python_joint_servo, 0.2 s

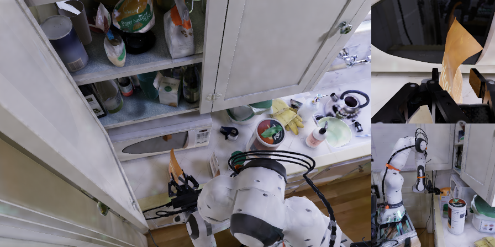R joints 14 29 15 -147 -133 98 -3, 523 104 118, 93 -31 -20, -33 -94 -10, 42. Camera 223 304 1314, 35 -29 -89, -64 -77 0
arm.servo_j([0.251, 0.508, 0.265, -2.565, -2.318, 1.718, -0.044])
arm.gripper.move(0.042)

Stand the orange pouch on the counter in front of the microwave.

arm.servo_j([0.251, 0.501, 0.265, -2.570, -2.316, 1.720, -0.048])
